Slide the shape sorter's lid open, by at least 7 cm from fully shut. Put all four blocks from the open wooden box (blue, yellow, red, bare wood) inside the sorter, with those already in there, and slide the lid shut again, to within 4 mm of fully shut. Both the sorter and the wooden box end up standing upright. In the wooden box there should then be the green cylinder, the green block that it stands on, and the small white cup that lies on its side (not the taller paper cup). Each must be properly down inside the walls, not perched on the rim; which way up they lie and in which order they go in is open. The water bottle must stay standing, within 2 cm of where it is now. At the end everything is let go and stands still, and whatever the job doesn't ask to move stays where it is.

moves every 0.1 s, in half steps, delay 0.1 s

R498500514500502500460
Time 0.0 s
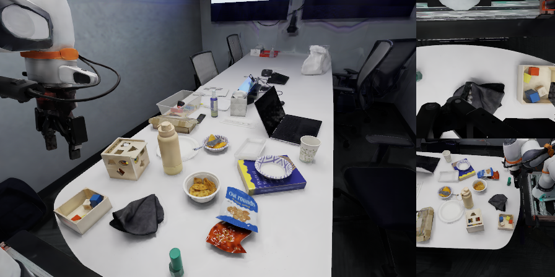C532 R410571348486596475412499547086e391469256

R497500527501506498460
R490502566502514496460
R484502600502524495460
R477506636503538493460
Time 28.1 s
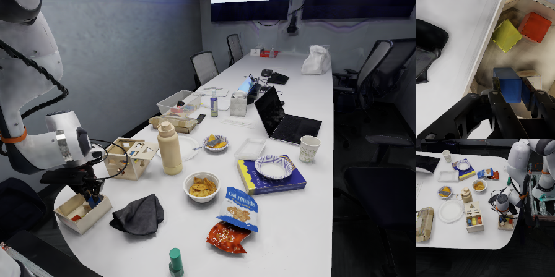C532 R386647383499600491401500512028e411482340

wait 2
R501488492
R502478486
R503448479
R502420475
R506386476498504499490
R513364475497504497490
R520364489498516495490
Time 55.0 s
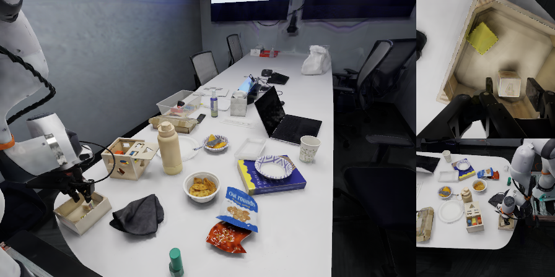C532 R378648382499600498401500512043e403483341

R493522521
R495510522
R496506520
R496504520
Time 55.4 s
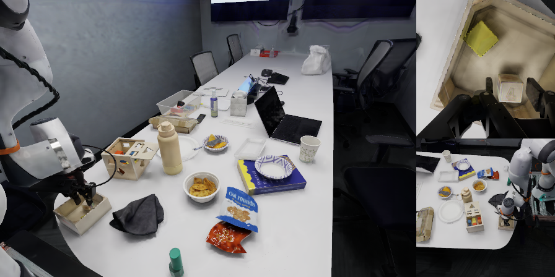C532 R378650383499600498401500511043e402485344

R496504518
R496506514
R496506509
R497504503
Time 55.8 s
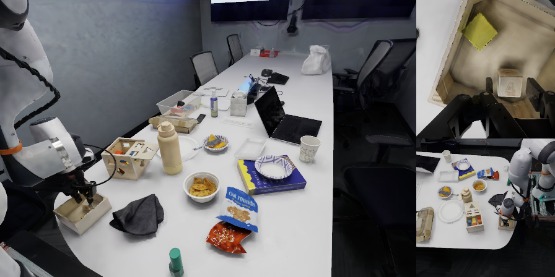C532 R378650384500600500401500512043e401486344

hold
hold
hold
hold
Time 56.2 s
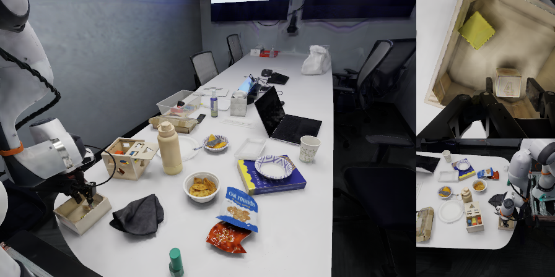C532 R377651385500600500401500512043e400487345

R500506500
R500516500
R501522498
R498526499
R498520499
R497512501
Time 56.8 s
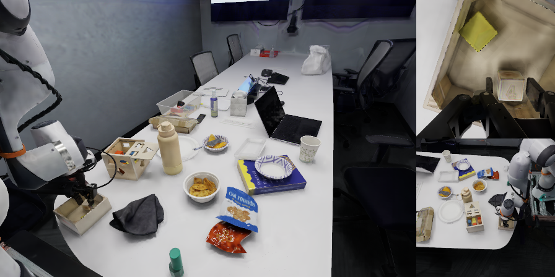C532 R378654384500600500401500512043e399488346

R499506502
hold
hold
hold
R498500499500500500460
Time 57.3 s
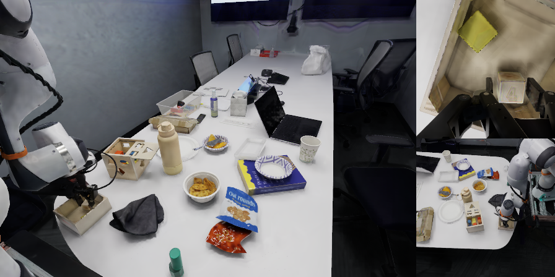C532 R377654384500600500401500512043e399489347

R498500499500500500460
R500500500500500500460
R500500500500500500470
R500500500500500500471
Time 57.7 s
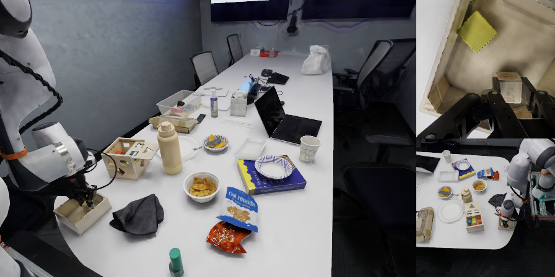C532 R377654384500600500401500512029e399488347

R500500500500500500471
R500500500500500500471
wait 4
R501488494
R502476490
R501444487
R503410484
R505380485498504499490
R516362483497508497490
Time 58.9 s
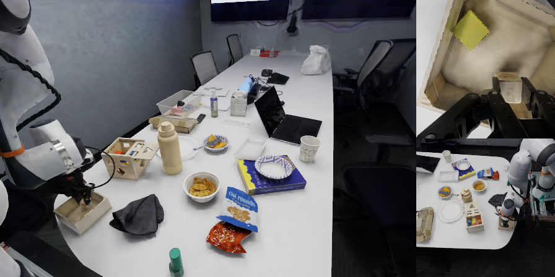C532 R375648385497600501401497514029e401484342

R528364495496518494490
R538374504496528494490
R547390523496544494490
R551402538495556496490
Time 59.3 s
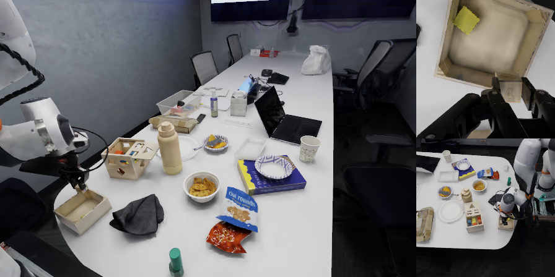C532 R377631390498600503404497529029e406475331

R550418551495564498490
R545428562495570498490
R539442565494574499490
R536450566491576500490
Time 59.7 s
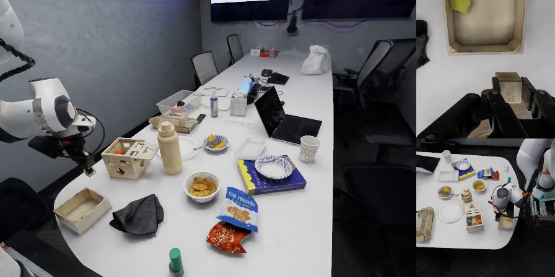C532 R384621401500600504420498559029e406471325

R535460568493578501490
R533466569493578501490
R529476572492578503490
R524482574491578505490
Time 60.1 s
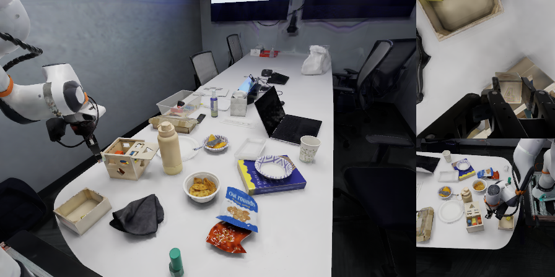C532 R391614415502600504453497588029e407472327

R523488580490578507490
R523492587490578507490
R526498595490576507490
R526504599490574507490
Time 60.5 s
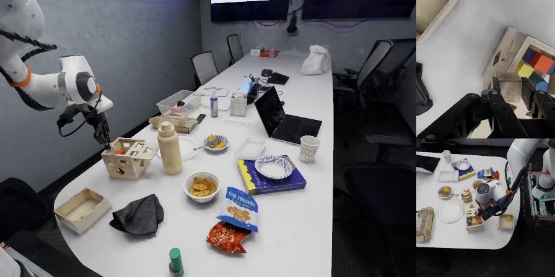C532 R396612427503600504486496599029e408476332

R522514593490562507490
R517524584492552508490
R507530558492538508490
R498532534490526507490
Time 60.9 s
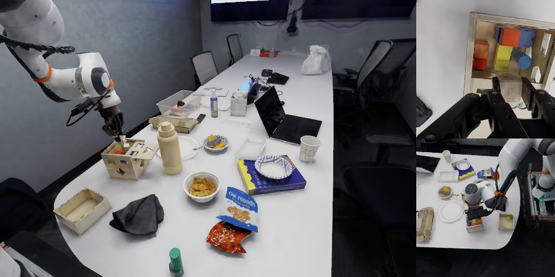C532 R402614442503600504516496599029e409483341

R490524513490516507490
R484512502490508507490
R483502495493506506490
R484496491493504506490
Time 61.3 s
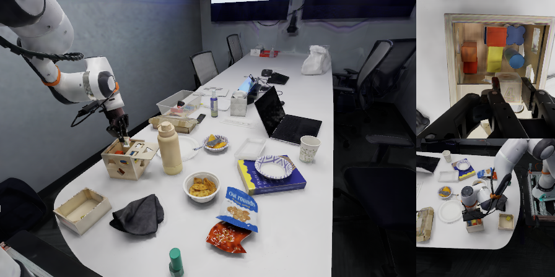C532 R402617444503600503520496598029e409486344

R485494489493502506490
R488494488493502506490
R490494489493502506490
R492496492496500505490
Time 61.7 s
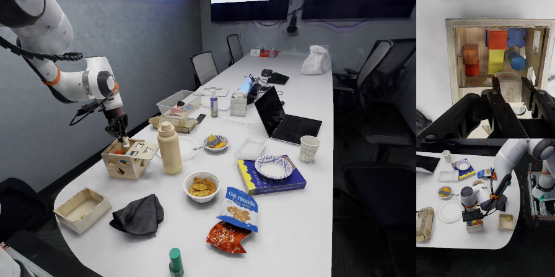C532 R401617444501600501522499597029e408486344

R496496494
R499498497
hold
hold
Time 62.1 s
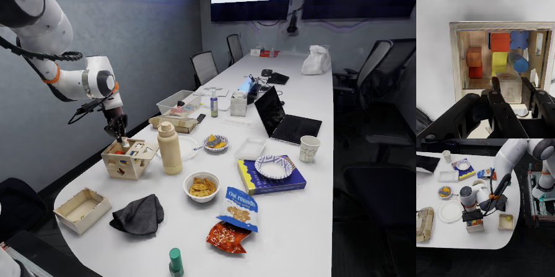C532 R401617443500600500522500597029e408486344

hold
hold
R503510499
R505522502
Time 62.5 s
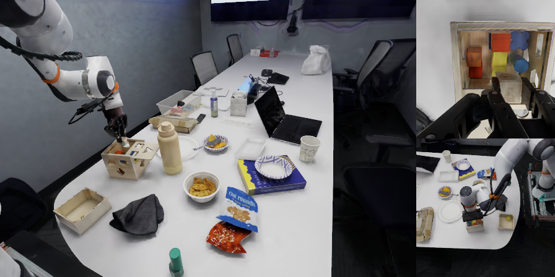C532 R401617443500600500522500598029e409487345

R505550504
R506576507
R504572511
R502574516
R500568520
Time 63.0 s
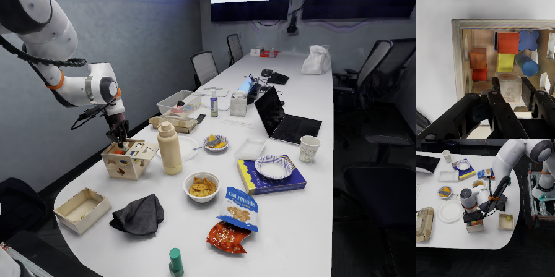C532 R401625441499600497522503598029e409489348

R500564520505498498490
R501552518505498498490
R501546518506498496490
R502540516508498497490
